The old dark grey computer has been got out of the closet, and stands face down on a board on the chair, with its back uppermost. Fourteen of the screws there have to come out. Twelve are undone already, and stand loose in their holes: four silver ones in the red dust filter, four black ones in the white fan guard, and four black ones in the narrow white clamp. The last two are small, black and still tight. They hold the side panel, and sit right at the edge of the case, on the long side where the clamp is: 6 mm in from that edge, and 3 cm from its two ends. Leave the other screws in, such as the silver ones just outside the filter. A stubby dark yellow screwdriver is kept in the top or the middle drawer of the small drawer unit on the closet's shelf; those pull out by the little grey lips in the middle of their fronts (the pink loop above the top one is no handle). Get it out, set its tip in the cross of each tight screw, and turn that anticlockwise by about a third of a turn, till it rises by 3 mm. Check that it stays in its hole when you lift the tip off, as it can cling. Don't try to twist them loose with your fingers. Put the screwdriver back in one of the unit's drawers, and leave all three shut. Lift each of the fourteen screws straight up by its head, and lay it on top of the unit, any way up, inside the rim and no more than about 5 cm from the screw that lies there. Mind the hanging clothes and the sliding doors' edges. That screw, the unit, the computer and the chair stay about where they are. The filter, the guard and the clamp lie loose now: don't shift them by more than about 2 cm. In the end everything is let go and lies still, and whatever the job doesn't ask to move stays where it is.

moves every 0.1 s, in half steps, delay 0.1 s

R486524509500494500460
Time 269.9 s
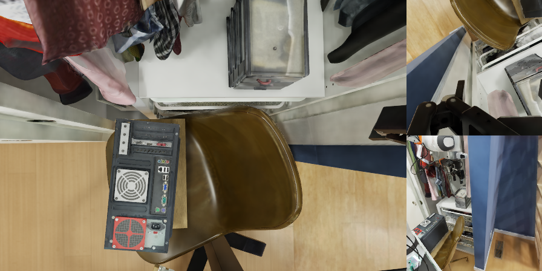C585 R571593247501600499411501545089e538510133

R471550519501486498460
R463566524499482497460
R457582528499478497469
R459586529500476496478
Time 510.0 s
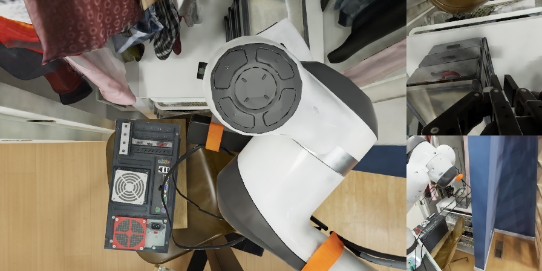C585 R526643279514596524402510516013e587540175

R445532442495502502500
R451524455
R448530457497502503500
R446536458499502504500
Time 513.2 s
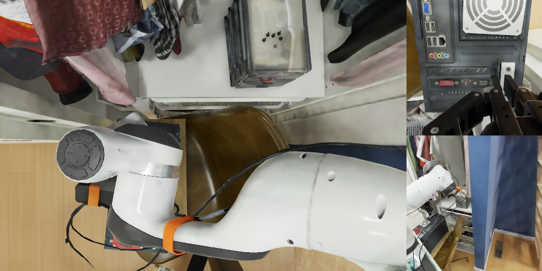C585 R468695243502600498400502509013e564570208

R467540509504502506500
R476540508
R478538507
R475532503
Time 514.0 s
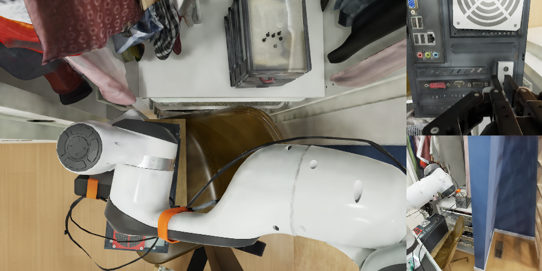C585 R467701245503600498401503510013e562575210

R472526496504498506500
R471522497504500506500
R471518497504500506500
R472518496504500506500
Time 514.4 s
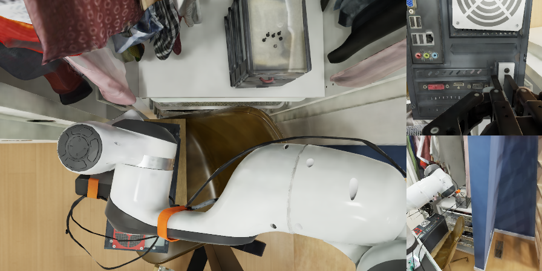C585 R467701245503600498400503510013e561576210

R472518496504500506500
R476518495
R482514495
R492506499
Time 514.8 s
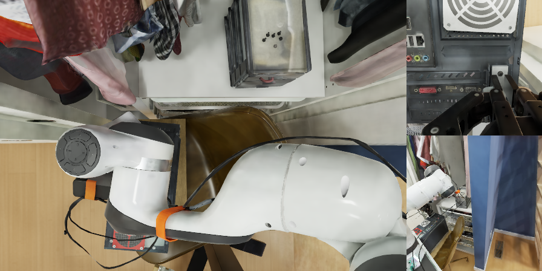C585 R464704244501600500400501509013e560577211

hold
R503496503
R504496501
R504496500
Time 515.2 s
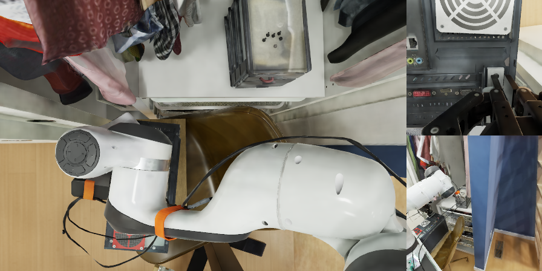C585 R463704244500600500400500510013e560578211

R503496499
R503496499
R503496499
R503496499
R503496499
R503496499
R503496499
R503496499
R503496499
R503496499
R501496498
R501496496
R502500494
R503504493
R503506493
R502508494
R503510497
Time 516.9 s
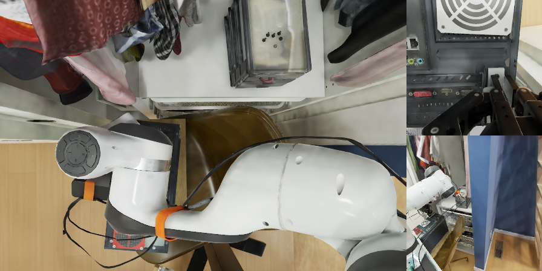C585 R463704244500600500400500509013e560578211

R503512499
R503514499
R503516499
R503516499
R501514498
R501514498
R499512497
R499512497
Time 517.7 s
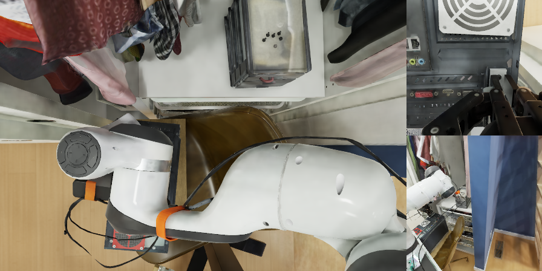C585 R464705244500600500400500509013e560578211

R496510499
R496506499
R496506499
R496506499
